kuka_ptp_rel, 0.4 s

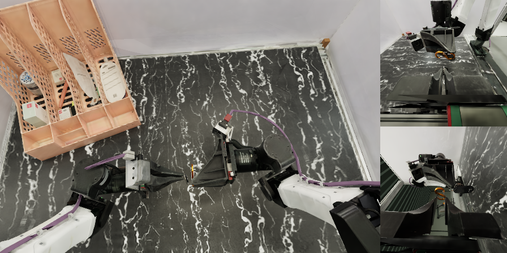R joints 22 107 39 67 -68 92, 261 -20 175, 1 100 -1, -5 -1 -100, 21. L joints -22 100 34 63 67 0, 273 25 153, 2 -100 -1, -100 -2 2, 1. Camera 156 4 750, 38 -3 -92, -8 -100 0

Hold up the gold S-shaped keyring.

R: PTP_REL {A1 0.06, A2 0.16, A3 -0.13, A4 0.35, A5 0.29, A6 0.10}
R: GRIP(0.0)
L: PTP_REL {A1 0.09, A2 -0.01, A3 -0.08, A4 0.28, A5 0.16, A6 -0.05}
L: GRIP(0.0)
